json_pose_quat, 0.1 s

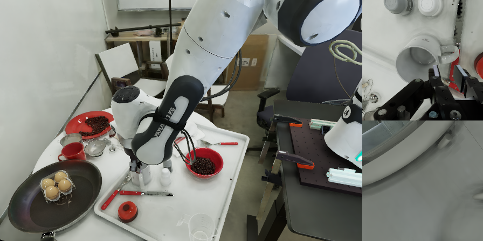R 647 109 138, 10 -15 -98, -24 96 -17, 23. Camera 361 566 731, 21 -78 -59, -96 -26 0
{"arm": {"position": [0.647, 0.109, 0.138], "rotation": [0.040, -0.123, 0.988, -0.079], "gripper": 0.023}}

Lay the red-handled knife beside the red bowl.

{"arm": {"position": [0.676, 0.140, 0.126], "rotation": [0.038, -0.120, 0.988, -0.087], "gripper": 0.024}}
